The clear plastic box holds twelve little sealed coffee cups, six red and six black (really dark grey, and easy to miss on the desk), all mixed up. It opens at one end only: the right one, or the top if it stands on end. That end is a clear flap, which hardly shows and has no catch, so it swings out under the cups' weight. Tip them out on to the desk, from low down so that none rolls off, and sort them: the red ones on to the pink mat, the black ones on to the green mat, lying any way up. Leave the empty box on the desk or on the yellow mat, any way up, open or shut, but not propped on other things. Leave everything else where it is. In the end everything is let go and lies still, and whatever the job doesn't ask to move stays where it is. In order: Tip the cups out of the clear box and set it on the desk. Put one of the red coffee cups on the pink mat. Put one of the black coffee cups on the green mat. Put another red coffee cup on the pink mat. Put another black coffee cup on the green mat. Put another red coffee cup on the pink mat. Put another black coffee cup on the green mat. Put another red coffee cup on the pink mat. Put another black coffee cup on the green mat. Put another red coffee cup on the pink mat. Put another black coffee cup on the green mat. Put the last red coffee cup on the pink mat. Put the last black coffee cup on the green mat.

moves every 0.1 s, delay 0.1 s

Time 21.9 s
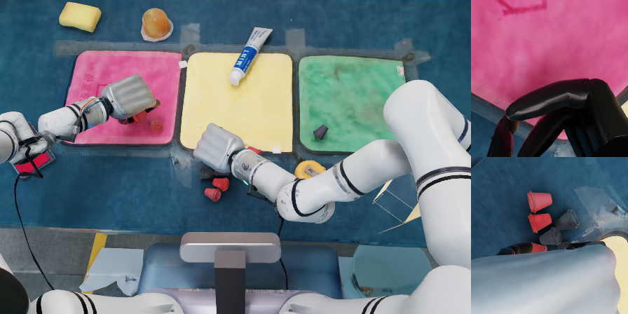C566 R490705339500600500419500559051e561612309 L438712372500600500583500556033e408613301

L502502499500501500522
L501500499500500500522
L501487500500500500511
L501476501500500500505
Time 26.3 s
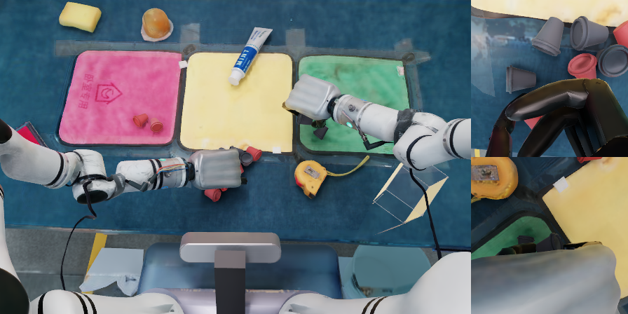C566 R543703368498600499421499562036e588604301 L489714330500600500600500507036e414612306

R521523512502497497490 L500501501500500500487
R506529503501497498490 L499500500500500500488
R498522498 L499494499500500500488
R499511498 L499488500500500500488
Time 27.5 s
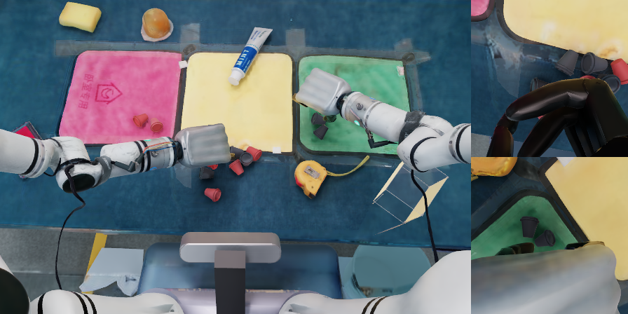C566 R543699369501600506427497568046e592605297 L481702340500600499597500522036e407603305

R480498486500510503493 L493499510500497500490
R464500474499516507500 L489498516501495500490
R456501471502520506500 L488498518501494500490
R450505466501521506500 L485498521501493500490
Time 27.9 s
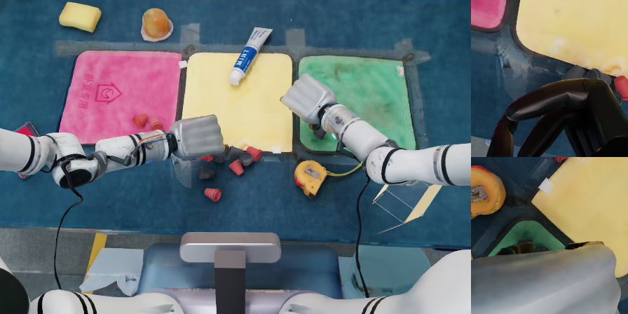C566 R530698361497600509441491580044e588611297 L477702345500600500596500528036e407603304

R455507469502519504500e451544508 L492499511500496500490
R457507472502518504500 L497499504
R465507478502514503500
R471507482502511502500
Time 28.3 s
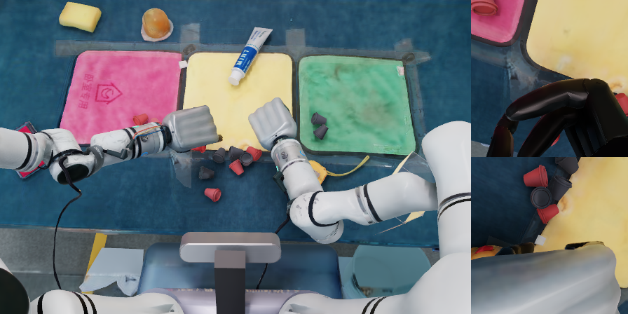C566 R512702349495599514465485592044e570627299 L476702348500600500595500531036e406602304

R486503491502506501500
R494501496
R502499501
hold
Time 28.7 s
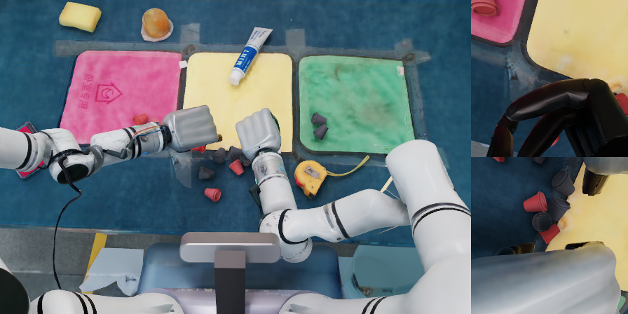C566 R510702348495599515468484593044e563633297 L475702348500600500595500532036e406602304

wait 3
R488504492500500500508 L491500513500496500490
R477509485500500500508 L482500526500491500490
R480516488 L471500540501486500490
R492520496 L467500545500483500490
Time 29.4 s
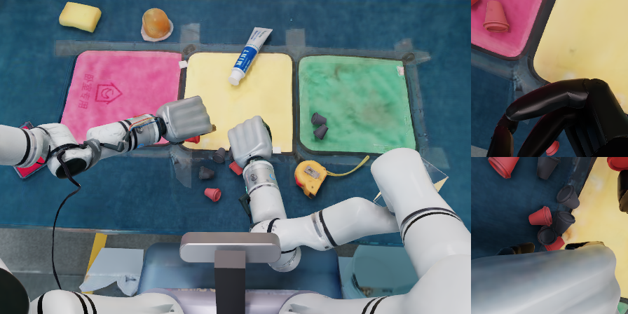C566 R504706344494599515468484593044e558636295 L469701358501600500591499542036e407603304

R498519499e487501500 L463501548500481501490
R498516498e488499502 L464501548500481500490
R500509500500499499466 L466507546500482500490
R500506499499500499466 L468513544501483500490
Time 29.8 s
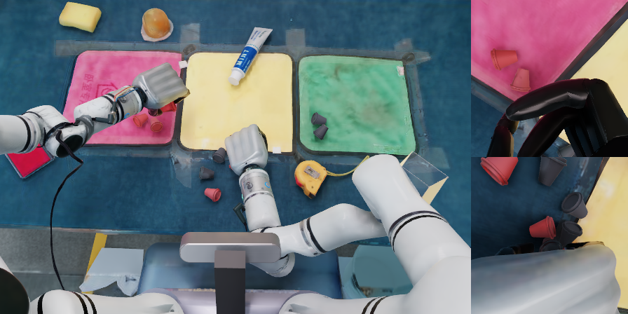C566 R503712344495599515468484593029e554637294 L453702378500600500575500566036e409607304

R499503499499500500489 L482524526500488500490
R500501499499500500493 L493532511500492501490
R500494499499500500493e497492508 L501525500499497500490
R500486499500500500493e498488512 L501512498
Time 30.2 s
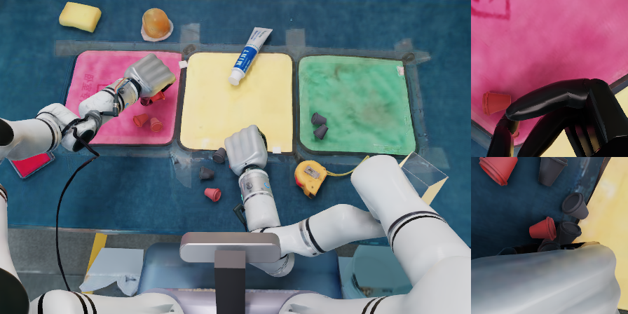C566 R503712343494599514469485594026e554636295 L448712385501600499566500576036e415615305

R505480503 L500502501501501501522
R510480504 L502500500501501501522
R520479508 L502486500500500500511
R527480510 L501473500500500499505
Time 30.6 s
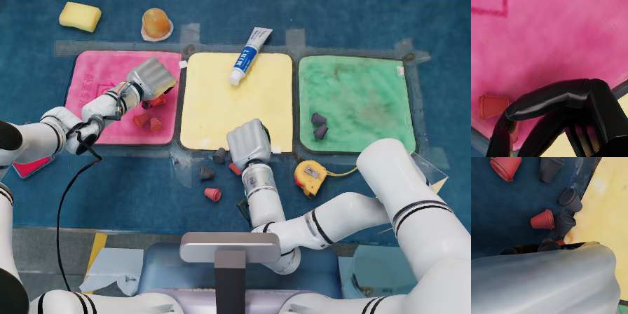C566 R506703344494599515468484593026e558630299 L449711385499600500567501574046e415615304

R536488514 L513471488500503498500
R540496514e529479507 L527478473499508499500
R539499513e528480505 L540490461498509498496
R536499512 L541496460499509499500
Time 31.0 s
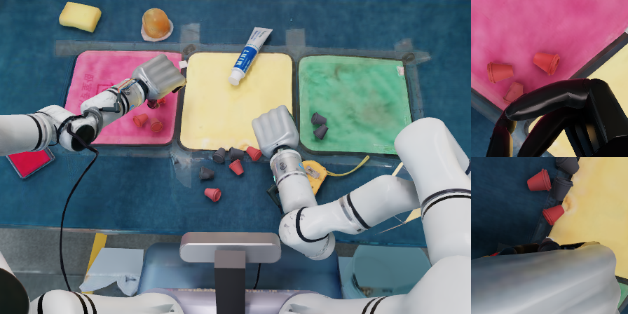C566 R521700350494599515469484594026e569623302 L459702376498600501575500567046e409607305

R530500510 L545501456498509498500
R527500509 L544499459500510499500
R514500505 L545501459500510499500
R505500502 L546503457499510499500
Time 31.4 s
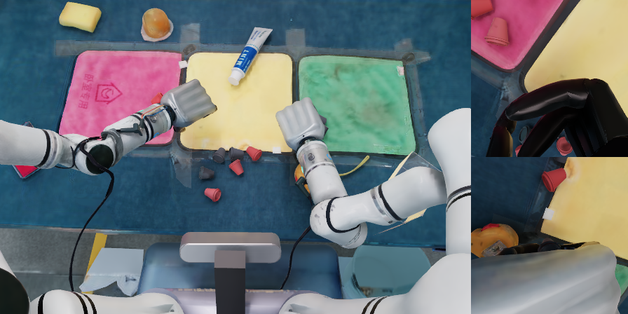C566 R532700353495599515469484594026e576619302 L477702358499600501584500555046e412606306

L544505459499510499500
L542506462499509499500
L534506469499507499500
L527505474499506499500
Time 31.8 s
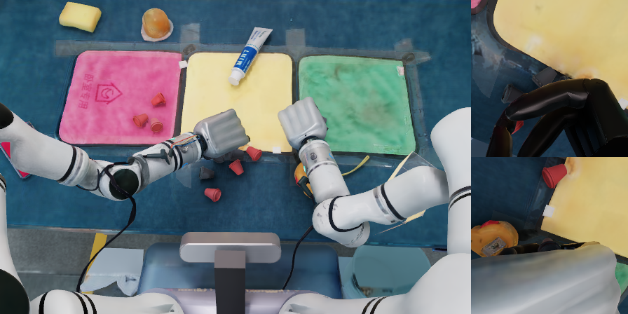C566 R531700353495599515468484594026e577618302 L494704342500600500590500543046e418609308

L513503488
L505501496
hold
hold
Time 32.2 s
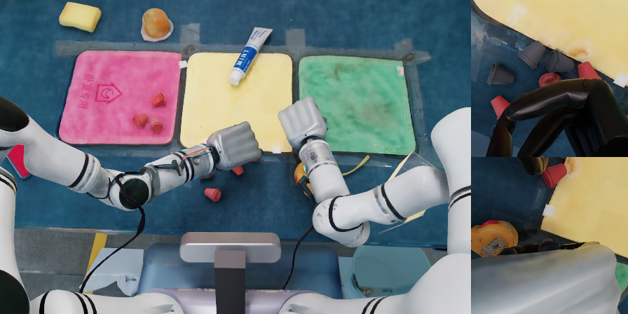C566 R531700353495599515468484594026e578617302 L497705339500600499592500540046e421612309

R513500504 L500510501
R526501509 L500520501
R542502514 L499523498
R548502515 L499521498
R550507516 L500513498500500500468
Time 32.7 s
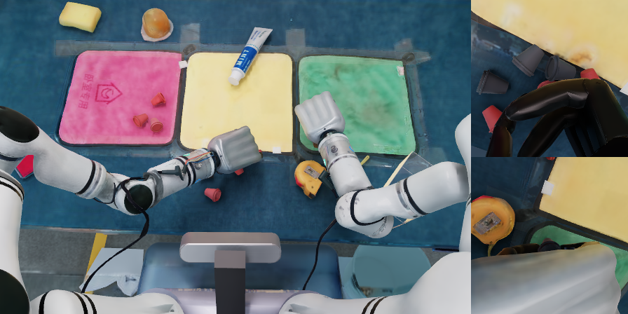C566 R546700358494599515469484594026e585614300 L497712340500600500591500541046e422616307

R547513515 L500507498500500500468
R529522508 L500502499500500500492
R513529502 L499501499500500500492
R499523497 L498493499500500501492
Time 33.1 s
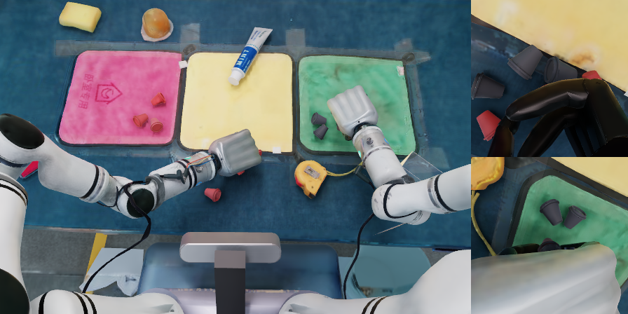C566 R559709362495599515469484594026e589614296 L497713339500600500592500540027e422617307

R499512497 L498485499
R499503500500500500522 L495479505500498499490
R499500499499500500522 L490478509500496499490
R498486499499499500510 L480479515500495500490
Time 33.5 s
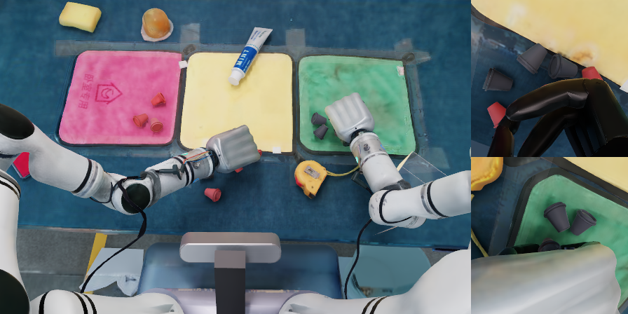C566 R559711362495599515468484594035e589615296 L495706341500600500591500542027e419612308

R498472500 L474480519500494500490
R478474495500492499500 L466489524501493500490
R457484488499484498500 L464497524500493500490
R443494482498480498518 L461501524500494501490
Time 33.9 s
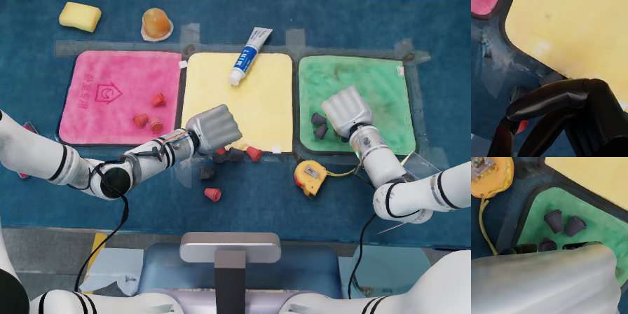C566 R550702359495599513457486589036e588609299 L483701349501600500586500551027e413606307

R442498481498480498518 L462500525501494501490
R439500479497479498510 L461501525501494501490
R438500479497479498500 L463500525500494501490
R438500479497479498500 L463500525500494501490
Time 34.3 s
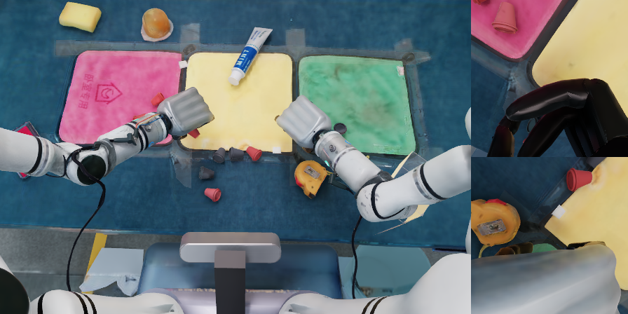C566 R523702351496600507430492571050e580606305 L466701361501600499580499559027e407604304

R438501479497479498500 L465500523501494501490
R438502480498479498500 L469501519501495501490
R438503480498479497500 L474501516500496501490
R441505480497480497500 L485501509
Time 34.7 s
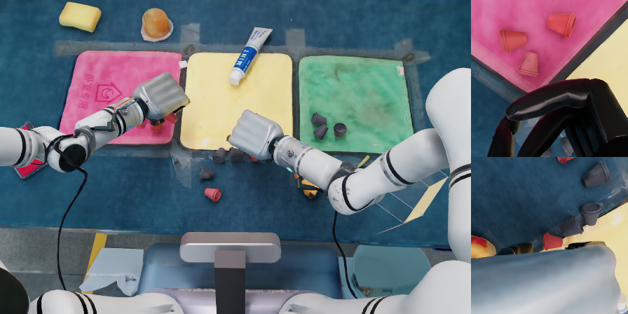C566 R498703343498600503412497547050e568604310 L455701369500600500576500565027e404603302

R444505481497482498500 L495500502
R455505484499485499500 L500501499
R462504486499487499500
R480502492499493499500
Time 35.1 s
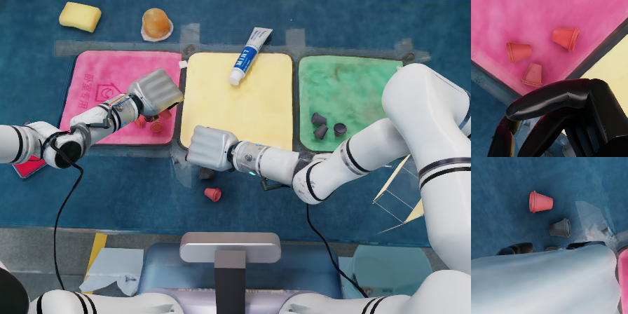C566 R482705338500600500405500530050e559604312 L455701369500600500576500565027e404603302

R493500497
hold
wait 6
R499510500 L489500505500498500490
R499520500 L478500511500496500490
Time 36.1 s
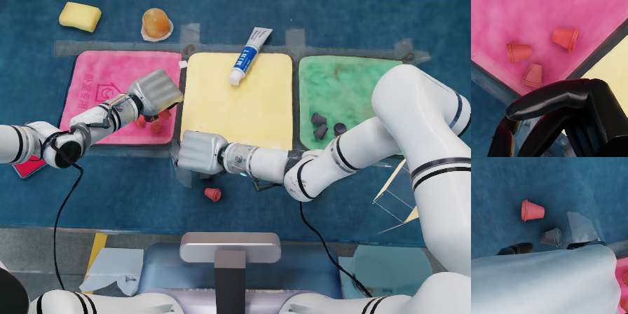C566 R480708337500600500404500528050e556608311 L452701370501600500575500566027e404603302

R500522498 L465500518501495501490
R501520499 L460500520501494501490
R501513499500500500466 L461508520501494502490
R501507499500500500466 L467516518501494501490
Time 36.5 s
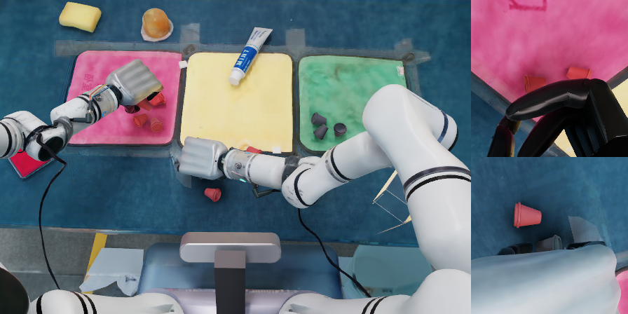C566 R480714337500600500404500528035e555613310 L438702378501600500568499573027e404606301

R500502500500500500487 L483524509500497501490
R501500500500500499491 L495527502500499501490
R501490500500500499491 L502519499
R501481500500500500491 L502510499
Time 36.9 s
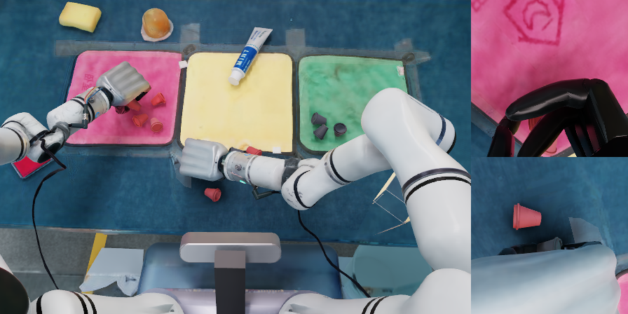C566 R480713336501600499404501528033e556611310 L434712380500600499566500575027e408613301

R508474508501504501490 L500501501501500500522
R517472514501507500490 L501499500501500500522
R529479522500510500490 L501486500500500500511
R537487527500511500490 L500473500500500500505
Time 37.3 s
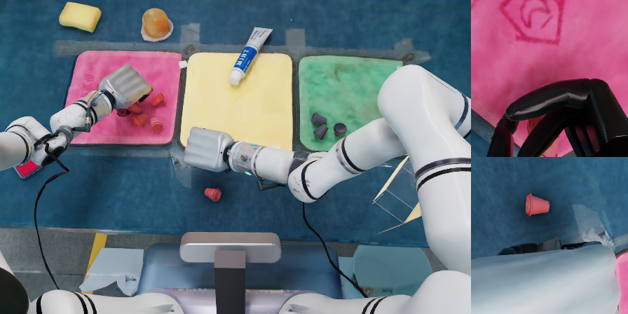C566 R486703341500600500407500536033e561604311 L434711379500600500566501575037e407613301

R544495529500512500490 L516471495
R545497530500512500490 L535477487
R546499531501511499490 L551489478498499496509
R545499530501511499490 L552496477498498496509
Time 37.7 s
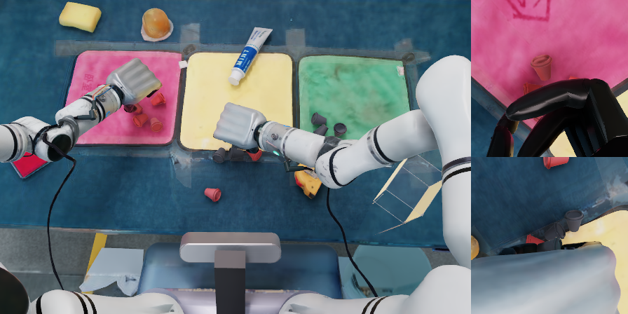C566 R507702354499600499415500553033e571601310 L448702374498600501567500574041e406606303

R545500529501511499490 L557499477498498497506
R545500530501511499490 L558500477
R545500530500512500490 L557500477
R545499530500512500490 L556500476
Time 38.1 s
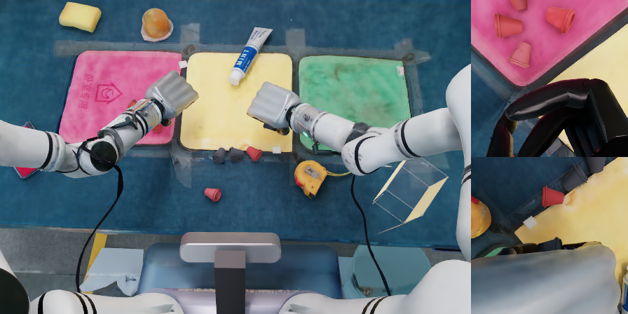C566 R525702366499600499425500567033e578600307 L471702364499600500566500575042e416607308

R543499529501511499490 L556501477
R542499528501510499490 L556502477
R536499524500509499490 L553503477
R532499521501507499490 L550504478
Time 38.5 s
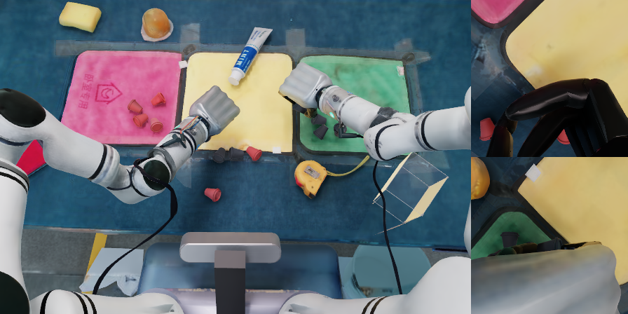C566 R539702375500600499435500576033e581601306 L491703356500600500566500575043e430612311

R516499511501504500490 L540503483
R506500503 L532502487
L516501495
L505500498
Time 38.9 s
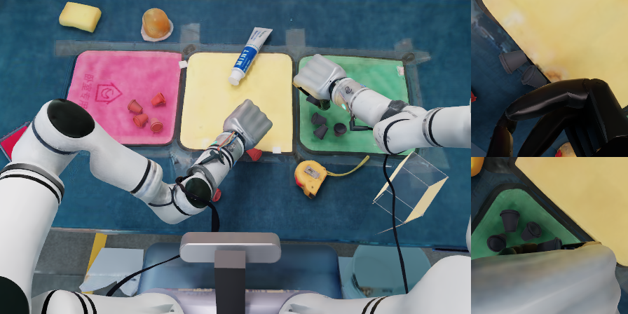C566 R544702378500600500438500578033e582602305 L504704350500600499566500575043e441616310

L499499502
hold
hold
R509505506 L506506497
R519511513 L512513493
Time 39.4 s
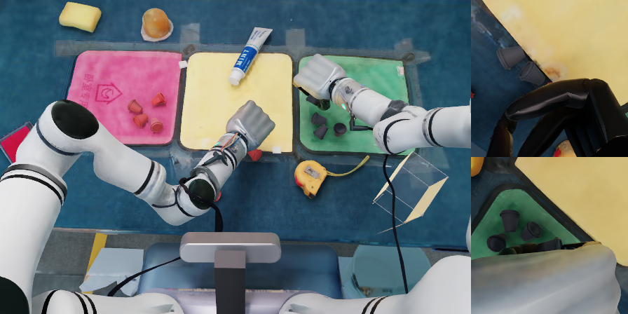C566 R544702379498600500438499579033e582604305 L505705350500600500565500576043e442617310

R517524509 L510517492
R507533502500498497490 L504517497
R499525497 L500516500
R500511499 L500514499
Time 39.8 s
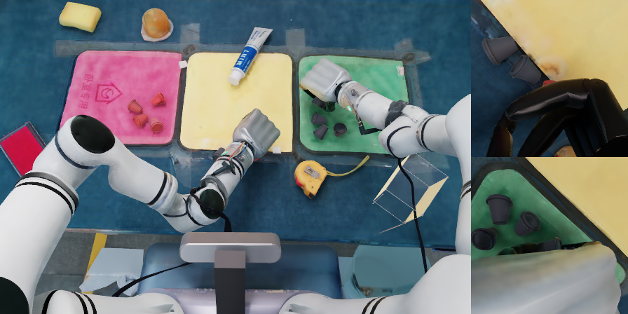C566 R548712381500600499438501578033e579612304 L507712349500600500566500575043e446622307

R501502501501500500522 L500509499500500500467
R501500500501500500522 L500506499500500500467
R500487500500500500510 L500502499500500500489
R500474500 L499501498500500500493e505495502
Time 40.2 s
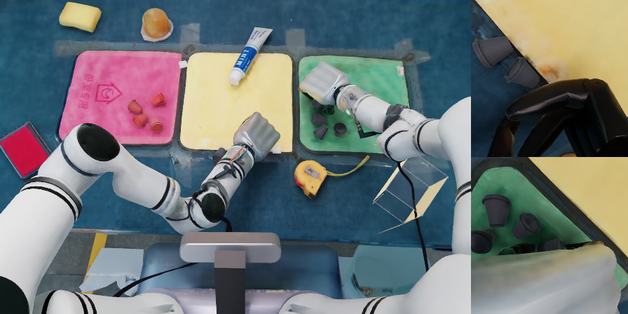C566 R548710381500600499437501578043e580610304 L508714349501600501565499576025e447623307

R490472496500507503500 L499489498500500500493e503487507
R487484492499508503500 L499489499500501501493
R475488482496513507500 L499482503
R466489477498517506500 L486477509500497500490
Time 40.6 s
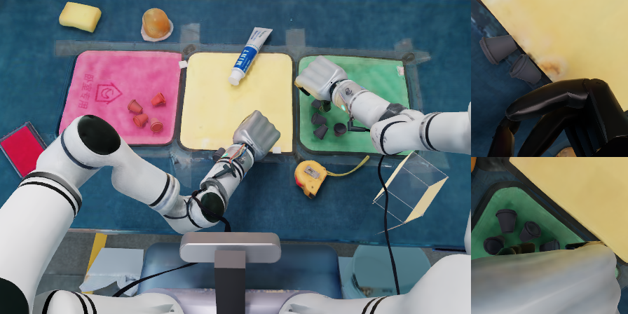C566 R541702376497600499447499585043e578604306 L507708348500600500566500575025e445618309

R453495469497522509500 L474472519500495500490
R453501465496521507500 L458481530500493501490
R452501467497520507500 L452490533500493500490
R454501470498518506500 L449498532500493500490
